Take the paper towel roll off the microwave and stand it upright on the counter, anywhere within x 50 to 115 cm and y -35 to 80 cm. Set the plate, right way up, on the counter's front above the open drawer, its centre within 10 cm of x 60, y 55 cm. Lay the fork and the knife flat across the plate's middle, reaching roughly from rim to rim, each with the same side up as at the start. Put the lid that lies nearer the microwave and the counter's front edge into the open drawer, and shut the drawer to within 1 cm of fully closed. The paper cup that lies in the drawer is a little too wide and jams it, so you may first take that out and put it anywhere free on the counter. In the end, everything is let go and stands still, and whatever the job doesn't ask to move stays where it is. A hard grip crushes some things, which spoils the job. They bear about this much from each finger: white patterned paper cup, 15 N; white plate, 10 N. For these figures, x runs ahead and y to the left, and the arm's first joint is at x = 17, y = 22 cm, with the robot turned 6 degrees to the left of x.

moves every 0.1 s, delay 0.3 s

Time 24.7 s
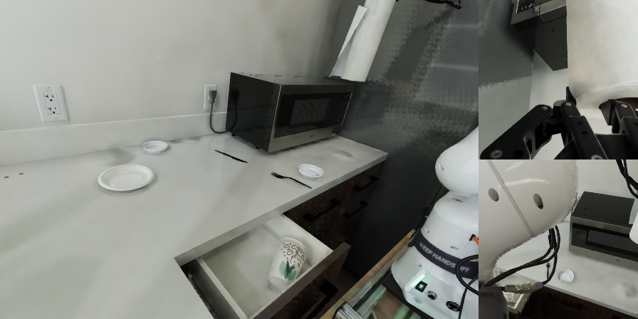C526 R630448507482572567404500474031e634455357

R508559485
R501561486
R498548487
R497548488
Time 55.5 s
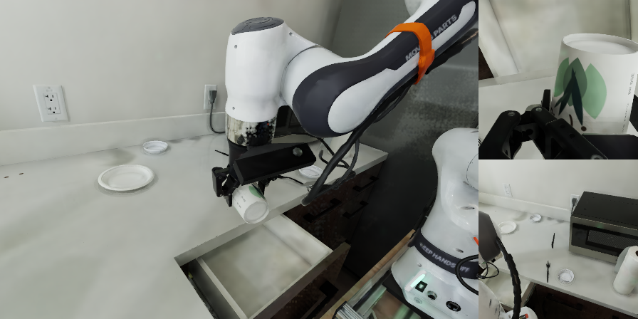C526 R509578361508597524411517458075e610457351

R451506497503470504500
R451505497502469504500
R451505497502469504500
R452505498502469503500
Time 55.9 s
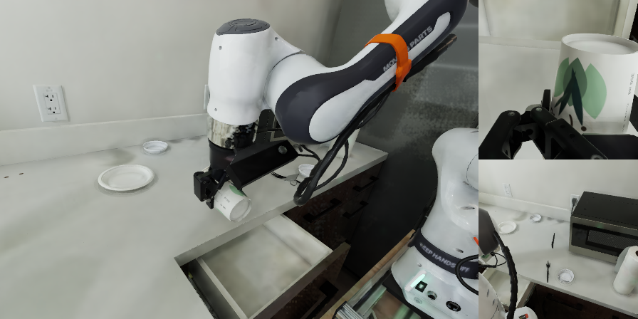C526 R497579361499596526426517435075e603459351

R451504500503470504500
R451505501503470504500
R451505500502470504500
R451505499502470504500
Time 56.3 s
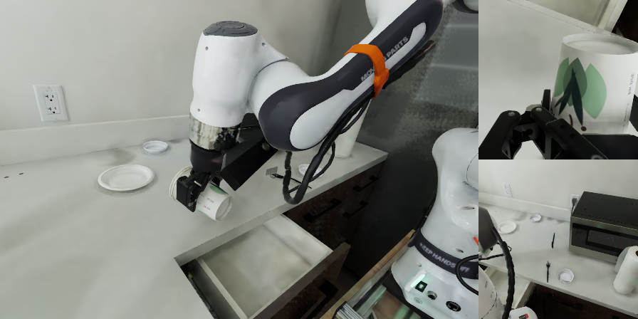C526 R485580360490596526448517416075e597461352

R450506498502470504500
R450506497502470504500
R457515497501474503500
R466521497500480503500
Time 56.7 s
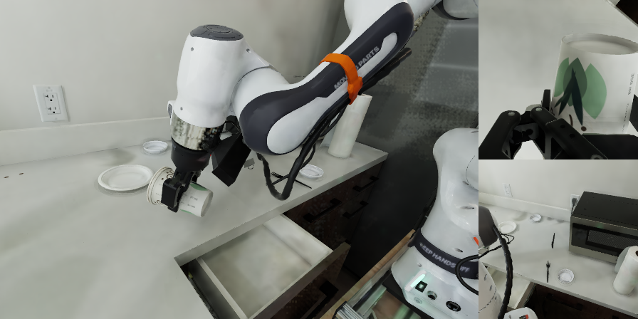C526 R475581360482595524470518406075e591464352

R473524497500485503500
R478522496499489503500
R482516495500491503500
R486512496500494504500
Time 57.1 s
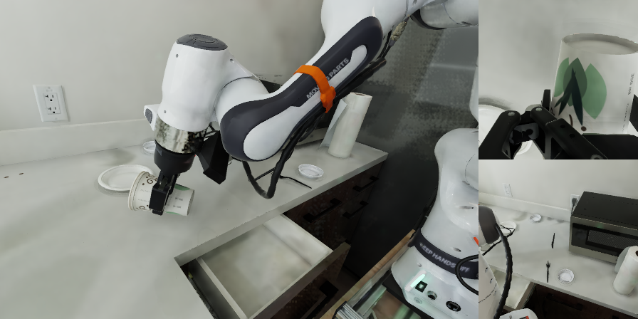C526 R464585360476595520495519402075e584469354

R489509496500495504500
R491508497499496504500
R492508498499497503500
R493508498499498503500
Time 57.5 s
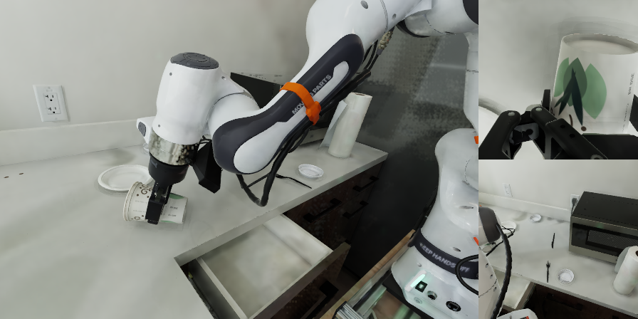C526 R461591360475595518501519402075e579472355

R493509498500498503500
R492506497500497504500
R492504497500498504500
R492501498499498504500
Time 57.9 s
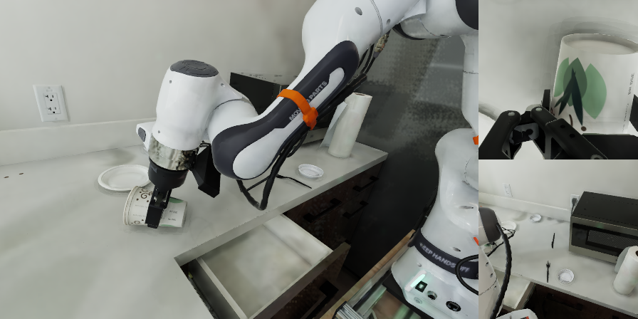C526 R461593360475595518502519402075e578473356

R493499498499499504500
R493499498499499504500
R493499498499499504500
R495500498500499503500
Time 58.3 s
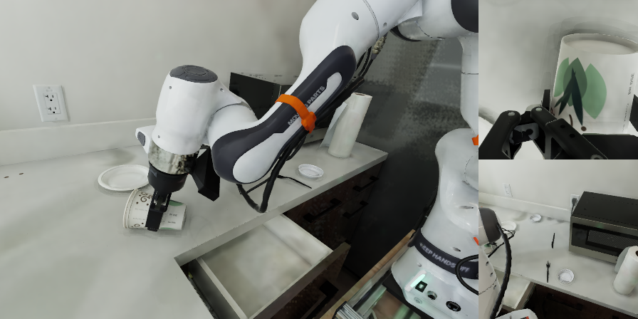C526 R460595360475595518503519402075e577474356

R498501498
R500501498
R501500498
hold
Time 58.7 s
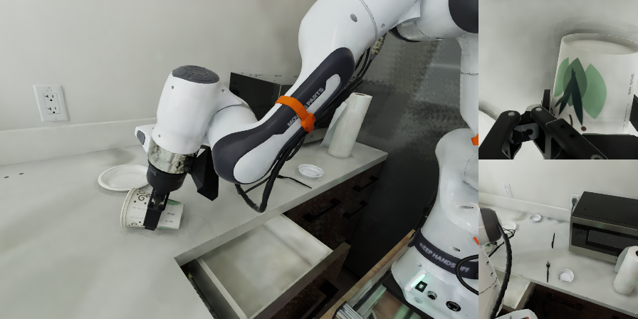C526 R459594360472594517504519402075e577474356

hold
hold
hold
hold
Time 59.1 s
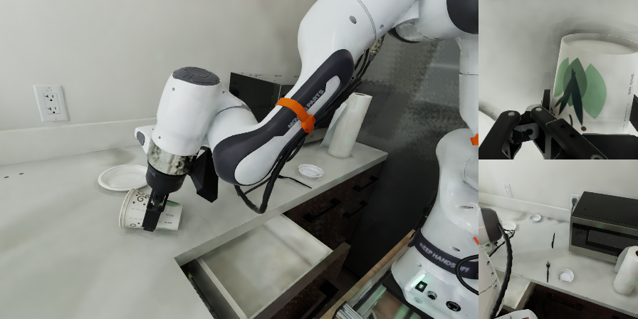C526 R458595359471594517504519402075e576474357

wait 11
R501499500500500500514
R501499500500500500514
R501499500500500500511
hold
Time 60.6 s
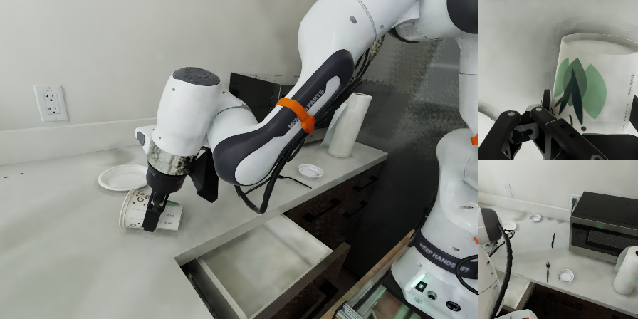C526 R459595359471594517504519402077e577474357

hold
hold
hold
hold
